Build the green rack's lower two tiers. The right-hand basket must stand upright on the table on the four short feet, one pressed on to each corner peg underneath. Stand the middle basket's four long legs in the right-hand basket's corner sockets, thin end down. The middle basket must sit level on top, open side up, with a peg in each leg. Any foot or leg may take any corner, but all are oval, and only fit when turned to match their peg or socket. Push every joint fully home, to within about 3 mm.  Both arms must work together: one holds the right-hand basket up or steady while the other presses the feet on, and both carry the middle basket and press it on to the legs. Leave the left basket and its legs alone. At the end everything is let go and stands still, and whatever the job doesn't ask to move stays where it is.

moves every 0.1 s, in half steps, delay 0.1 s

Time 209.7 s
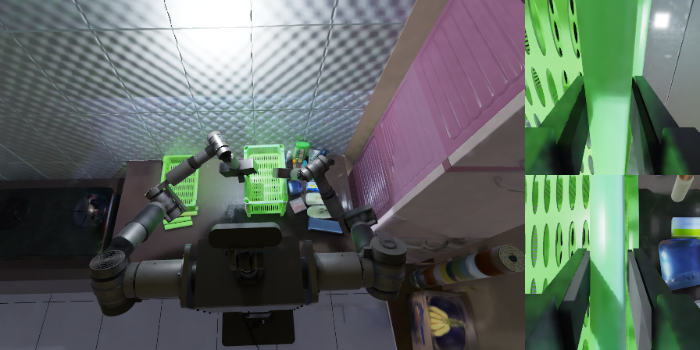C562 R524804407480586548598520505016e588793341 L479808405522596519403523496016e395761359

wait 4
R500500500498500498490 L502500500
R502500502 L504500502498502498490
R502500502 L504502504
hold
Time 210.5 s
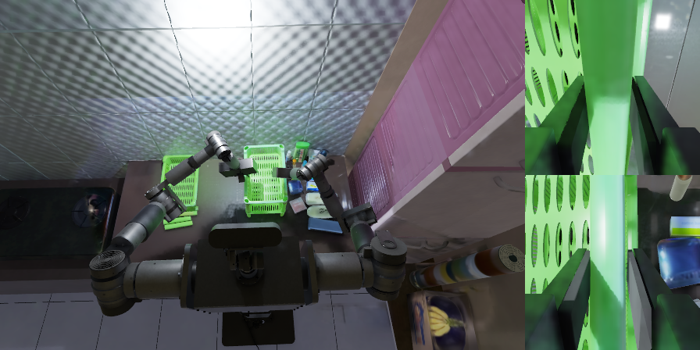C562 R524804407481586547598519504016e588793342 L479809405523596518403524496016e395761359

hold
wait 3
R500502500498502502490 L500500500500500502490
R500504500
R500506500498502504490 L500498500498500504490
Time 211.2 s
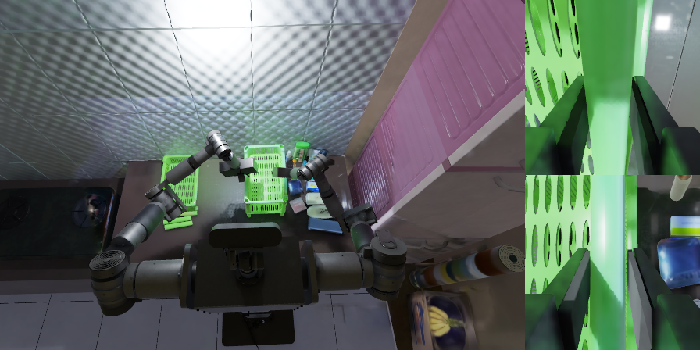C562 R524804407481586547598520504016e588793342 L479809405523596517403524496016e395761359

R500506500
R502506500498500504490 L502498500500500502490
R502506500 L502500500500500504490
R502506500498502504490
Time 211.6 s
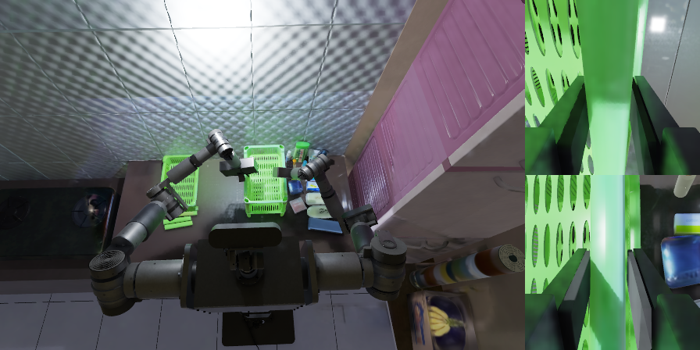C562 R524805407479586546597522504016e588794341 L479809405520597516402521496016e397759360

R502504500 L502498500498500502490
R502504500
hold
hold
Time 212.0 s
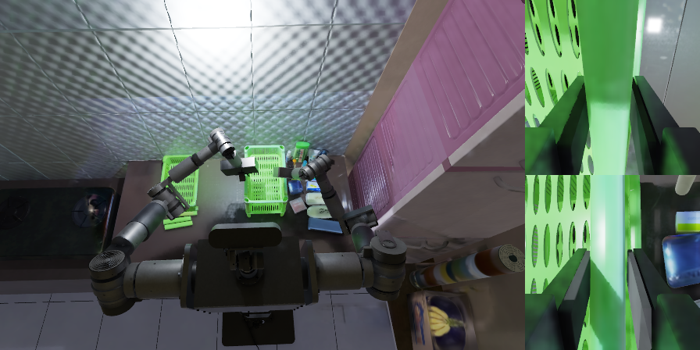C562 R524806407478586545597524503016e589794340 L479809406518597515402519496016e398758360

hold
R500504502 L500502502
R500506504 L498504504
R500506504 L498504504
R500506504 L500504504
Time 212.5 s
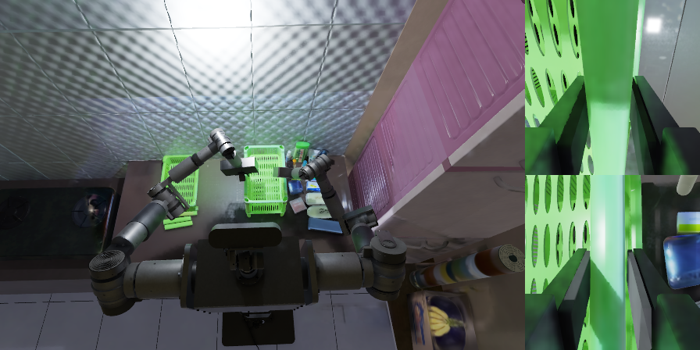C562 R524806408477586545597524504016e589794340 L479809406518597515402519496016e398758360

R500506504500500502490 L500506504
R500506504 L500506504
R500506504 L500504504500500502490
R500504500 L498504502
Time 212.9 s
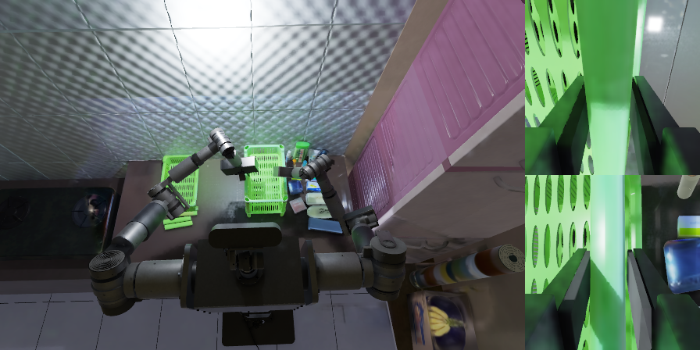C562 R524807409477586546597524504016e589794339 L479810407518597516402519496016e398758360

R502504498 L498504498
R500506498 L498506498
R500504498 L498506500
R500504498 L498504498
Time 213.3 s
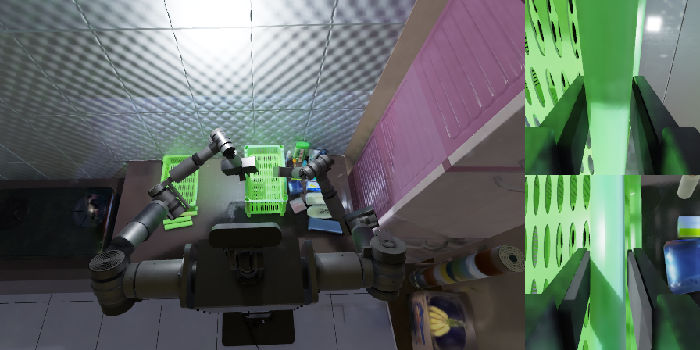C562 R524808409477586546597524504016e589795339 L479810407518597516402519496016e398758360

R500506498 L498504498
R502506498 L498504498
R502504498 L500504498
R500502498
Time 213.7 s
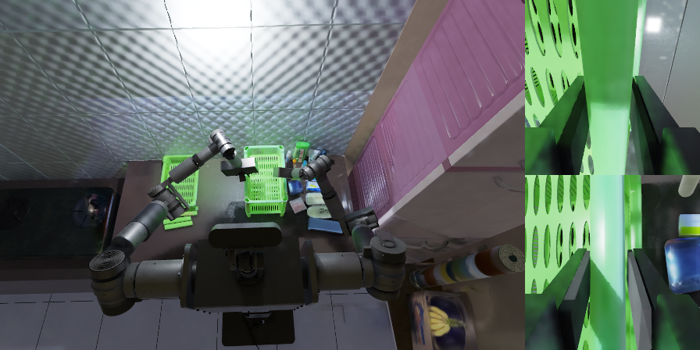C562 R524808409476586546597524504016e590795339 L479811406518597516402519495016e398759360

R500500500 L500500500
R500498502 L500498502
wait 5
R500500500498500500525 L500500500500500500525
R500500500500500500525 L500500500500500500525
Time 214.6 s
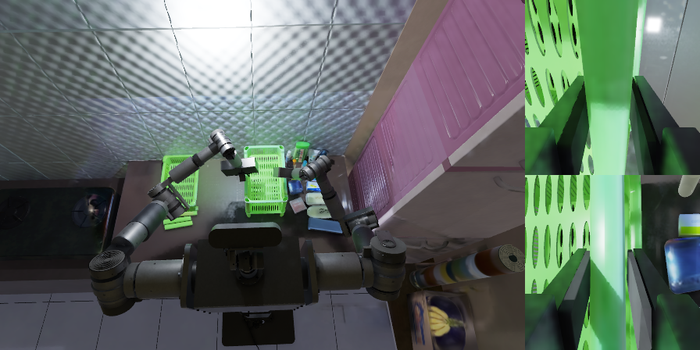C562 R524808409476586546597525503021e590795339 L479811406518597516402519496021e398759360

R500500500500498500514 L500500502500500500514
hold
hold
hold
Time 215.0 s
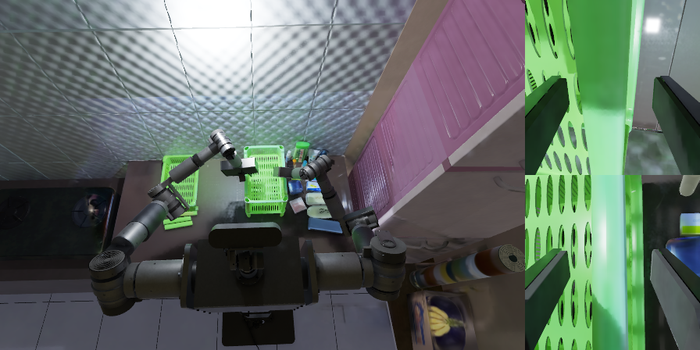C562 R524808409476586546597525503040e590795339 L479811406517597515402518496040e398759360

R502486494 L498486498
R507474486 L494470496
R513452477 L490446494
R518434469 L488426491
R518432469 L488424493
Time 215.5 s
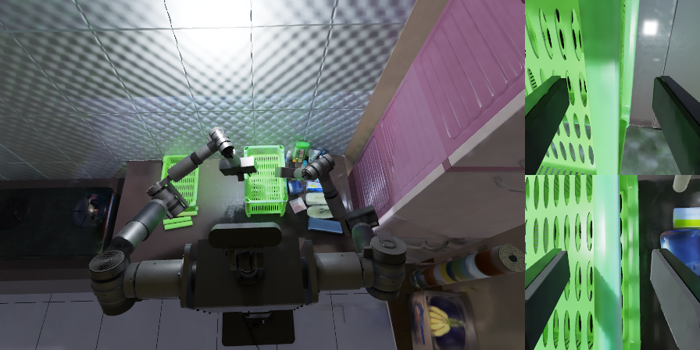C562 R526801405476586545597525503040e589793341 L477804404517598514402518496040e398756361

R515436471 L488428493
R507462486 L494458498
R500486500 L500488502
hold
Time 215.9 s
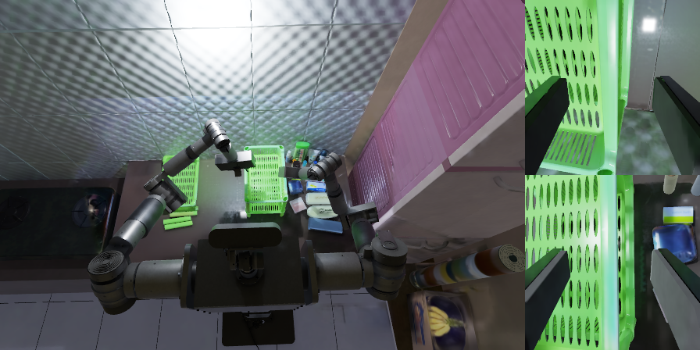C562 R529791400476586545597525503040e588790345 L475792403517597515402518496040e397750364

hold
hold
hold
hold
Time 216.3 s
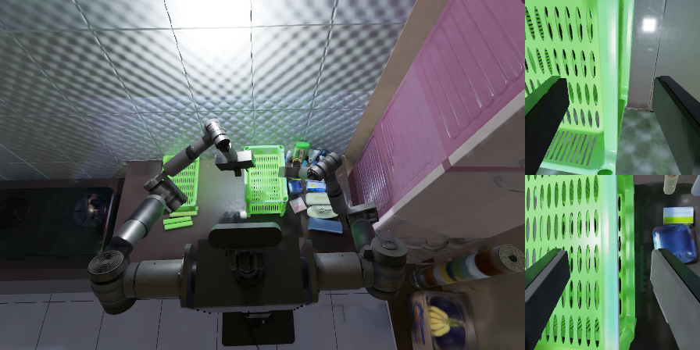C562 R529791400476586545597525503040e588790345 L475792403517597515402518496040e397750364

hold
hold
hold
hold
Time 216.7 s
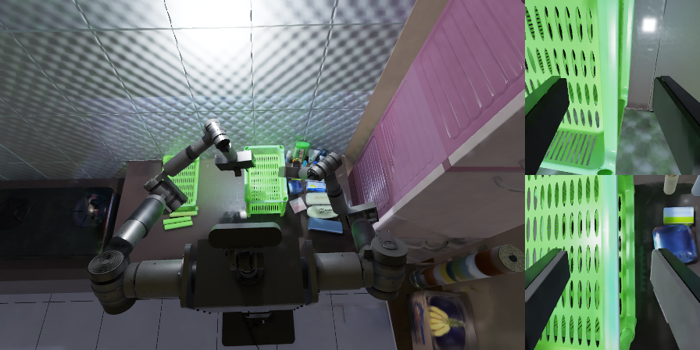C562 R529791400476586545597525503040e588790345 L475792403517597515402518496040e397750364

hold
hold
hold
hold
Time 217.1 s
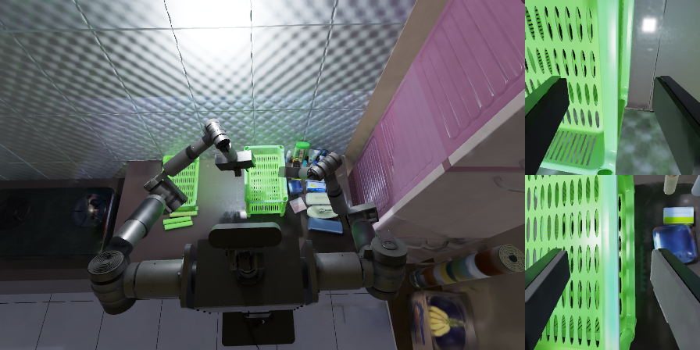C562 R529791400476586545597525503040e588790345 L475792403517597515402518496040e397750364

done
